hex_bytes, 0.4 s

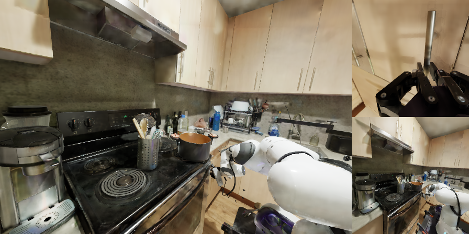R 336 673 1046, -54 52 66, -40 -85 34, 21. Camera 967, 1 17 99, 100 -6 0

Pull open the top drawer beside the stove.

8088028008008027EB854
